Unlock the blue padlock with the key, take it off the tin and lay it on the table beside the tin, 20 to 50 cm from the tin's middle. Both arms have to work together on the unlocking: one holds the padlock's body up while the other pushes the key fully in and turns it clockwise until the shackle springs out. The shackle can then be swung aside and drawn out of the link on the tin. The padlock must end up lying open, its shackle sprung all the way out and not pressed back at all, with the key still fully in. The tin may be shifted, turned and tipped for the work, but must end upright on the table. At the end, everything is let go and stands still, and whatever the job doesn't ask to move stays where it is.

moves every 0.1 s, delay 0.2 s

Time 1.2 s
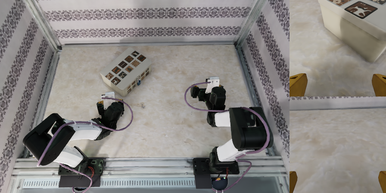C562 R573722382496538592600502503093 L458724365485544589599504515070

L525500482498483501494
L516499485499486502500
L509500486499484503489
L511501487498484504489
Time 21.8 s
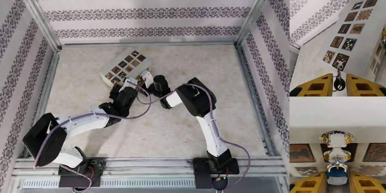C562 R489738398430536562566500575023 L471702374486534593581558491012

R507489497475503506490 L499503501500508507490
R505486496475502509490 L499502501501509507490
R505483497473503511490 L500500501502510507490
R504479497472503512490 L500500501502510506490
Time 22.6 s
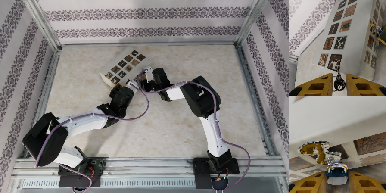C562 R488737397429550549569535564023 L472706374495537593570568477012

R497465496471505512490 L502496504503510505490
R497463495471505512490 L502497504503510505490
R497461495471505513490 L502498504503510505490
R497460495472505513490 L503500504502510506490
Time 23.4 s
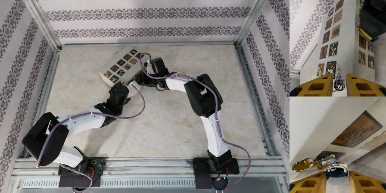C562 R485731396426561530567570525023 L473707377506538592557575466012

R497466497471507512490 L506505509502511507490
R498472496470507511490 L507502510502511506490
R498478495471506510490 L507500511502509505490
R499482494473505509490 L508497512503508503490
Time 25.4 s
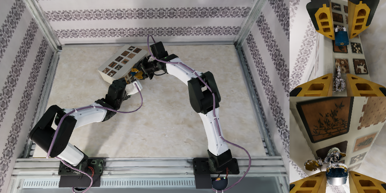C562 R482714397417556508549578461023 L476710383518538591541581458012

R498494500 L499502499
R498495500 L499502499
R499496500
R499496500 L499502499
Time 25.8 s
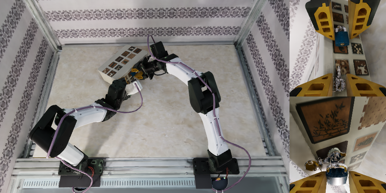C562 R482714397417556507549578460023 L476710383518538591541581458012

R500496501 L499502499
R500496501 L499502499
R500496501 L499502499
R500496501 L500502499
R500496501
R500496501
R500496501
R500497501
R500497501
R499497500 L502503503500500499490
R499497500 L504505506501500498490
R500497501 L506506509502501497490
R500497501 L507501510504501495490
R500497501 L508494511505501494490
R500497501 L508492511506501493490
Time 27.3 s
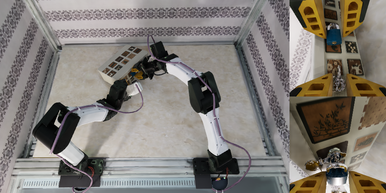C562 R482714397417556507549578460023 L476714384518541590539581456012

R500497501 L509492511506501493490
R500497501 L509492512505501493490
R500497500 L507491510505500493490
R500497501 L506488509505500494490
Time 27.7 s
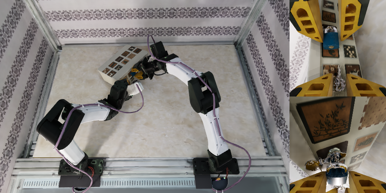C562 R482714397417556507549578460023 L478716386520539590541580457012

R500498501 L505486508505500494490
L505486507504500494490
L504487507504500495490
L504488506504499495490
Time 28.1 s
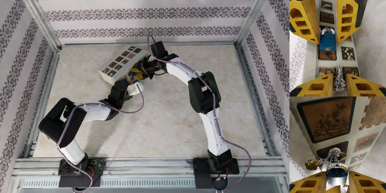C562 R482713397417555508549578461023 L478717386520538590541580457012

L504489506503499495490
L503493504502499496490
L502497502
hold
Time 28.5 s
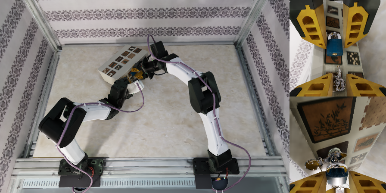C562 R482713397417555508549578461023 L479713388521534592545580460012

hold
hold
hold
hold
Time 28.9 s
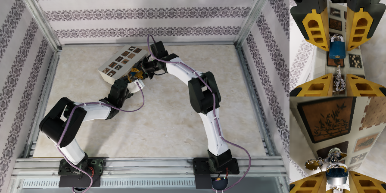C562 R481713397417555508549578461023 L479713388521534592546579460012

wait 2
L501500501
L502500504
L503499505500501501490
L502500506
L501501504
L499502502
L499503500
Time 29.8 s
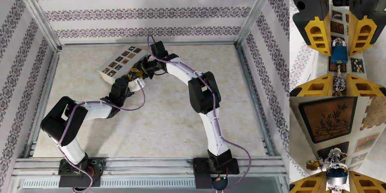C562 R481713397417555508549578461023 L481712390522533592546579461012

L498503500
L498503500
L498503500
L499503500
L499503499
L500502499
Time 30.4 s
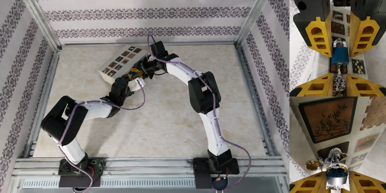C562 R481713397417555508549578461023 L480712391522533592547579461012

L499502499
L499502499
L499502499
L499502499
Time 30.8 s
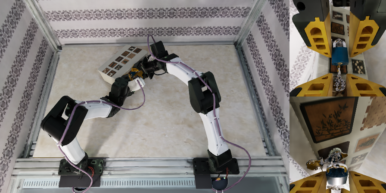C562 R481713397417555508548578461023 L481712391522533592546580461012

L499503500
L500503501
L500502501
L500502501
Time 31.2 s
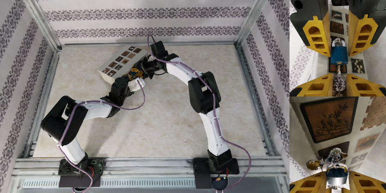C562 R481713397417555508548578461023 L480713391522533592545580460012

hold
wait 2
L501500502
L502500503
L502499503
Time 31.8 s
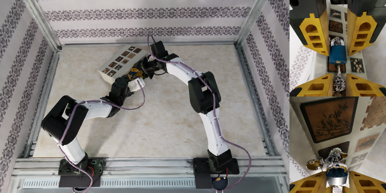C562 R481713397417555508548578461023 L480713391522534592545580460012

L502500503
L502500502
hold
hold
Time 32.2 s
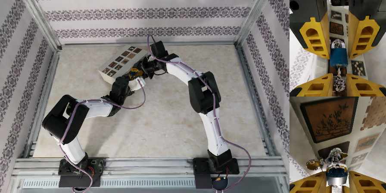C562 R481713397417555508548578461023 L481713392522534592545580460012

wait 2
L502500502
L503500504
L505500506
L505500506
L506500507
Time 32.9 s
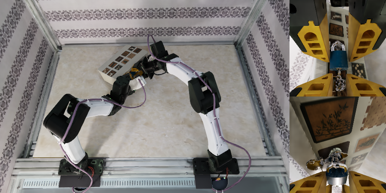C562 R482713397417555508548578461023 L482713393522534592545580460012

R499500497 L506501507
R498500496 L504501504
R498500496 L502500502
R498500495
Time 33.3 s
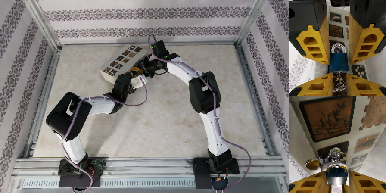C562 R483713398417556510548579461023 L483713395522534592545580460012

R498500496
R498500496
R498500496
R498500496
R498500496
R498500496
R498500496
R498500496
R498500496
R498500496
R499500497
hold
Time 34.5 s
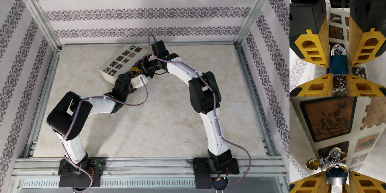C562 R482713398417555509548579461023 L483713395522534592545580460012

hold
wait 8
L501500500505500505490
L501501500509500511490
L500501500513500515490
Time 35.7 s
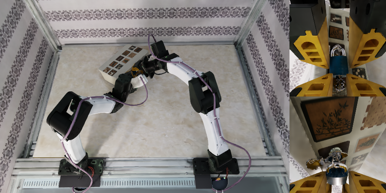C562 R482713398417555509548579461023 L483713395522534592545580460012

R499500498 L499501499515500518490
R498500497 L498501498516501519490
R498500496 L497501497516501520490
R498500496 L497501497516501520490
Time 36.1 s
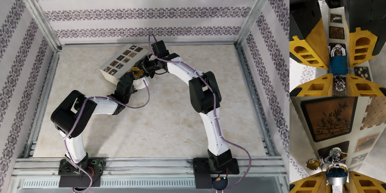C562 R483713399418556510548578461023 L484714396518526595530590470012

R498500496 L497501497516501520490
R498500496 L497501497516500520490
R498500496 L496501497516500520490
R497500496 L496501497516500520490
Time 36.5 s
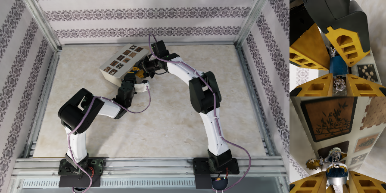C562 R483713399418556511548578461023 L484715396516516597514597482012

R497500495 L495501496515501521490
R497499495 L496500496511501516490
R497499495 L497500496506500510490
R497499495 L497500496503500506490
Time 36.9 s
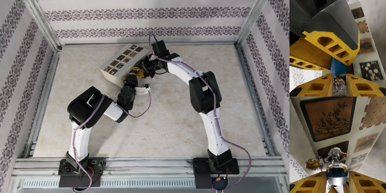C562 R483713399418556511548578461023 L484715397515504599497600497012

R497499495 L497500496502500503490
R497500495 L496500496
R497500495 L497501496
R497500496 L497501496
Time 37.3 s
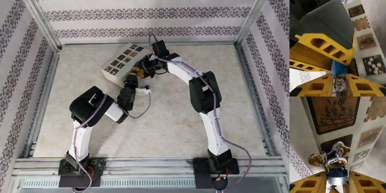C562 R483713399418556511548578461023 L484715397515502599490599500012

R498500497 L497501497
R499501497 L498501498
R499501498 L499502499
hold
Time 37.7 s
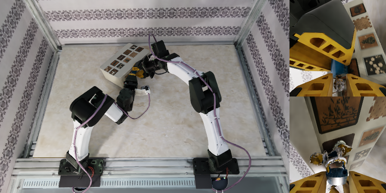C562 R483713398417555510548579461023 L483715396515500599489599501012

hold
hold
hold
L500501500499500500515
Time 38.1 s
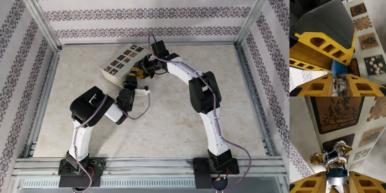C562 R482713398417555509548579461023 L483715396515500599490599502012

L500501500499500500515
L500502500499500500513
R504501507502503499490
R507501510502504499490 L502501500
R507501510502503499490 L502501500
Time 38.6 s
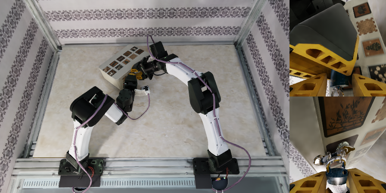C562 R481713395416554505548578461023 L482715396514500599490599502026

R506501510503503499490 L500501494
R506500509503503499490 L499500487
R506500509503503499490 L494499475493504498500
R506499511503503499490 L491494465488508496500
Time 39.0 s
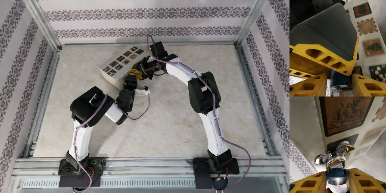C562 R481713395416554505548578460023 L482716395514501599489599501026

R511503513512501500490 L486487462484511493500
R515511512519499500490 L487482465482512491500
R515519507526497499490 L485484468480513490500
R513523508530496499490 L479492470478513492500
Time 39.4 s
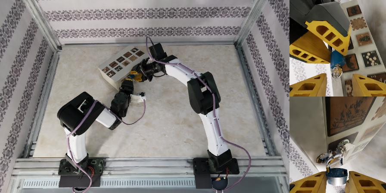C562 R481715392416555504549579463023 L479713384524512596492599490026

R510523511533497499490 L485504477481510495500
R507520514535498499490 L494513483485507498500
R504509518529500500490 L502518488489505500500
R503507520527501500490 L501512491493503500500
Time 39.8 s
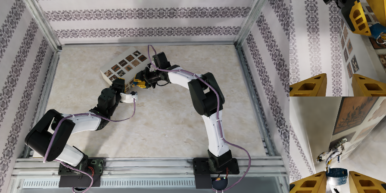C562 R485724388416554507552583479023 L473707379532521592497598479026

R504511518524503499490 L500504494497502499500
R505513515519503498490 L499500495
R504515513517504497490 L499497496
R503516513516504496490 L499495498
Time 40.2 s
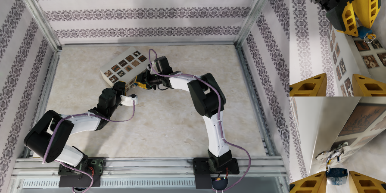C562 R485727389414549516550587499023 L474712377535530589495595470026

R503519512515505496490 L499493500
R504520511513505496490 L499495500
R504518512516505493490 L499498500
R504517512520505491490 L499498500
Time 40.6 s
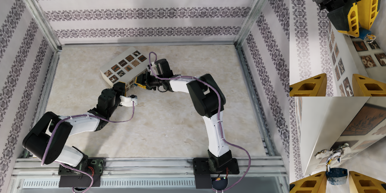C562 R485727389414547519549587508023 L474711376536529589496595470026

R505515513524505488490
R507513514526505487490
R509511516528504485490 L500498501
R511507518529504485490
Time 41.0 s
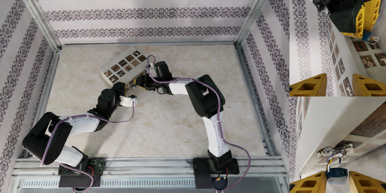C562 R484729389416547526553581525023 L474711376536529589496595470026

R510506518523504488490
R509506516516505492490
R508507515510506494490
R507507513508506496490
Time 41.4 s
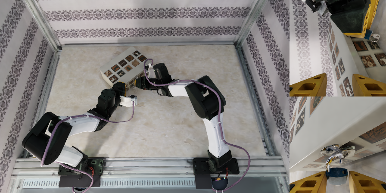C562 R485730390419549533559571539023 L474711376536529589496595470026

R507507513507506496490
R506507512506506497490
R506506511505505497490
R505506509503505498490
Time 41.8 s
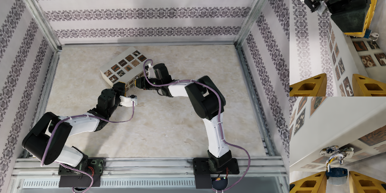C562 R486730391420549535560568542023 L474711376536529589496595470026

R503506506501503498490
R502507503
R501507501
R501507500
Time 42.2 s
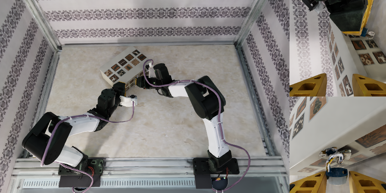C562 R487730394423549541563565543023 L474711376536529589496595470026

R500507499
R500507499
R500507499
R500506499
R500506499
R500505500
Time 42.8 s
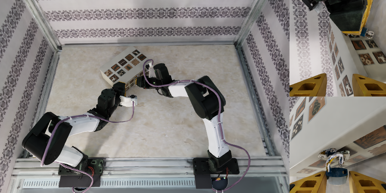C562 R487730394423549541564564542023 L474711376536529589496595470026

R500503500
R500503500
R500503500
R501503499
R501503499
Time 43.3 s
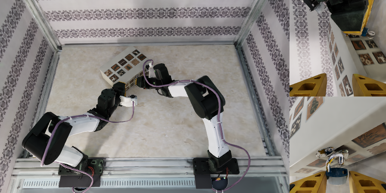C562 R487730394423549541564564542023 L474711376536529589496595470026

R501503498
R500503498
R500503498
R500503498
R501503498
R502500501503500498490
R503497503507500495490
R504493504511500493490
R505490506515501491490
R506485508518501490490
